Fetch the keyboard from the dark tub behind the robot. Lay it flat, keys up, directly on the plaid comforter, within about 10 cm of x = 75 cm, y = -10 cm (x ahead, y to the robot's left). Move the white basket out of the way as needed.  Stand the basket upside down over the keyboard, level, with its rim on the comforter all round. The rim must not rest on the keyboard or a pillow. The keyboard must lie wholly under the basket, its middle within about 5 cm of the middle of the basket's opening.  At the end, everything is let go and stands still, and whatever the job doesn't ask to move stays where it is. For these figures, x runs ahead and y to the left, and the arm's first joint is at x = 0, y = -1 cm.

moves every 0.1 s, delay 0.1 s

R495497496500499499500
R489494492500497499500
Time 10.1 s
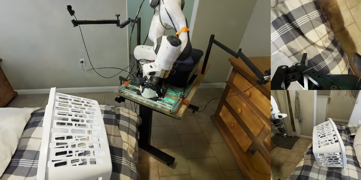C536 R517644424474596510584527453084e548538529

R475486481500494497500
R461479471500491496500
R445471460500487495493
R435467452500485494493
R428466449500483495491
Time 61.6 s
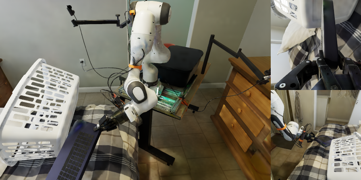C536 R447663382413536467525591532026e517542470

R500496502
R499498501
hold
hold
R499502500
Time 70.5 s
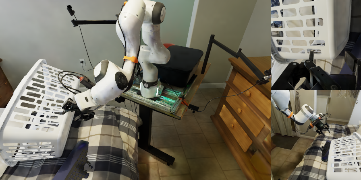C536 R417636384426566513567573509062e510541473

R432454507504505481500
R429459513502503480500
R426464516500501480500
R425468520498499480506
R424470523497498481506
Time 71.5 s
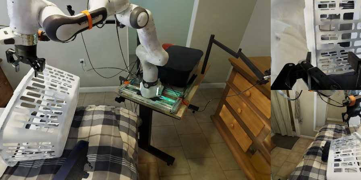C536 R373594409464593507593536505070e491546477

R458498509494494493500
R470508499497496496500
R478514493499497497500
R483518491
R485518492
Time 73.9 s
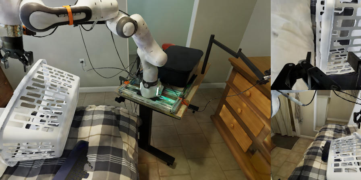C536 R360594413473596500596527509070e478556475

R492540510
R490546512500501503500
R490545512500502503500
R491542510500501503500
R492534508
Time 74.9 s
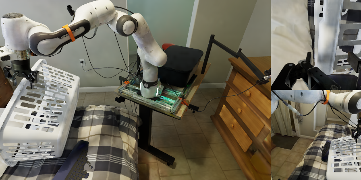C536 R356620416472596500596528509070e478555477

R491504501500501503460
R491503500500501503460
R491502500500501503460
R491502500500501503460
R491501500500501503460
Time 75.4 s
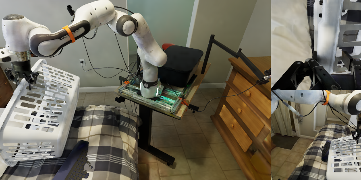C536 R356621417472596500596527509046e478555477

R491502500500501503460
R495506501501501501468
R498509501501501500476
R498509501501501500476
R498509501501501500476
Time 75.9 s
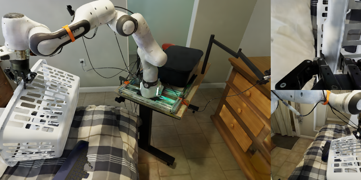C536 R354619416470595499595530509024e478555477

R498509501
R498509501
R498509501
R498509501
R498509501
R498509501
R498509501
R498509501
R498509501
R498509501
R498509501
R498509501
R498509501
R498509501
R498509501
R498509501
R498509501
R499506501
R499503501
R501496501499501500490
R502488501498501500490
R504477501496501500490
R506465500495501499490
R510452498492501499490
R515441495491500498490
R523435488490497497490
R530435482490494496490
R539442475491489494490
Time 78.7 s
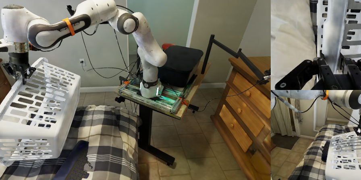C536 R357610416472596493596529505024e480553479

R546449470492485493490
R554459467494481491490
R559465465495478490490
R564470468497474490490
R566473471498472490490
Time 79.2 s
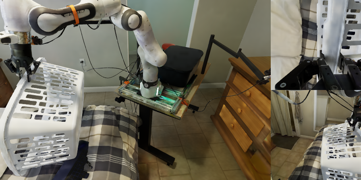C536 R373602404484597484596519521024e484549480

R566475477500470490490
R566476482501469490490
R565478488502468491490
R563478492502467491490
R561479496502467491490
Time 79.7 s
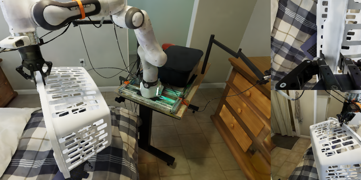C536 R395603396503599486584505554024e487548479

R559481499503467491490
R557483502504468492490
R555485504505468493490
R552487507506468494490
R549489510508467495490
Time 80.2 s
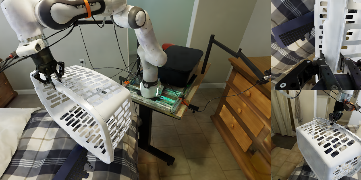C536 R414604395518598497557492582024e489548477

R546492512509467496490
R544493513510467496490
R541495512511468497490
R538496512511468498490
R535497510512468499490
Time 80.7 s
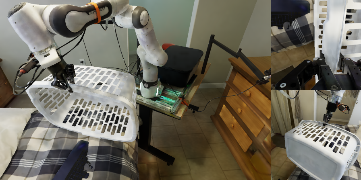C536 R429609397521596517521479595024e491548474

R532498509512468499490
R529498507513468500490
R526499506514469501490
R522500503514469502490
R519500500515469503490
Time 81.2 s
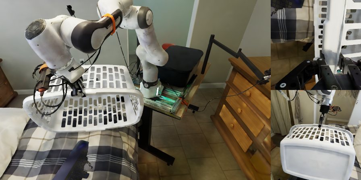C536 R440615397510592537484464592024e495548470

R515501497515470504490
R513501494515470505490
R509502490515470507490
R507502486514470508490
R504502481513470509490
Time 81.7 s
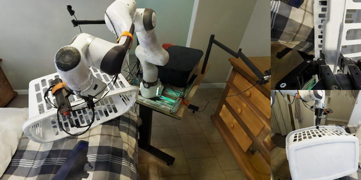C536 R446623392488584553455448573024e499550464

R501503476512470510490
R499502472511470512490
R497502469511470513490
R496500465510471514490
R495499462509471515490
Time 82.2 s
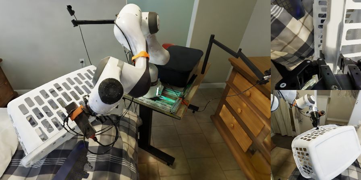C536 R448632381458574553440434545024e503554457

R495497459508471516490
R494495456507471516490
R495491457507473516490
R494489458506475516490
R494485464504479515490
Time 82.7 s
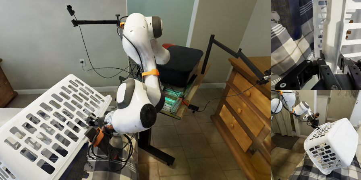C536 R448641365431562538440422517024e506558451

R493482469503482513490
R492478477502487511490
R491475483502490510490
R490472490501494509490
R490470494501497508490
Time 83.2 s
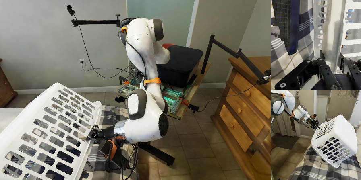C536 R449645355420555524445417503024e507560448

R491470497501498507490
R491469498501499507490
R491469498501499506490
R491469498500499506490
R493471499500500506490
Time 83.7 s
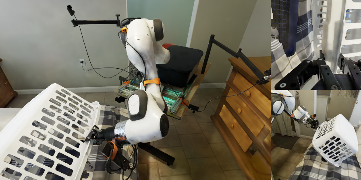C536 R448644354418553522446416502025e507560448

R496476500500501504490
R499484502
R500494502
R500501502501501500472
R500505502501501499471
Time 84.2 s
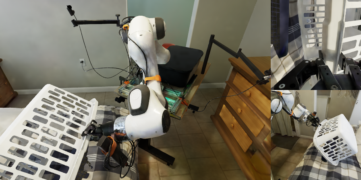C536 R447636353416549522450413502029e509559449

R500506501500500499470
R501507500500500499470
R501507500500500499470
R501507500
R501507500
R501507500
R501507500
R497507500
R493508501
R481509502
R470510503
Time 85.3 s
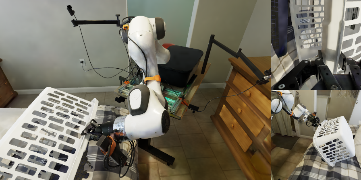C536 R446636354415548523451413502030e508559449

R458509504
R451503504
R462498501500499500490
R462500500
R463502499
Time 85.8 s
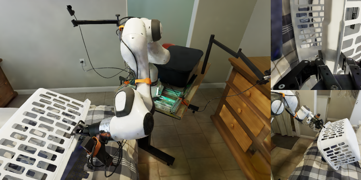C536 R433639357416548525451413502030e504560449

R469507497499499500490
R475511496
R492517495
R506524493
R517532493498499497490
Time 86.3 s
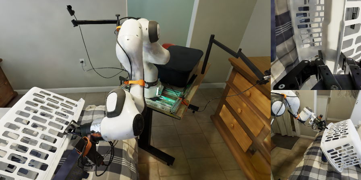C536 R426641358415546525452412501030e502561449

R525540494498500497490
R528547496499500497490
R529550498499501496490e496517488
R528550500499501496490e495517488
R526547501499501496490
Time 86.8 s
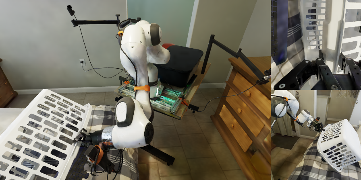C536 R435652356415547524451413501028e504565446

R525544501499501497473
R525541500499501498474
R526539499499501498475
R527538499499501498476
R529538498
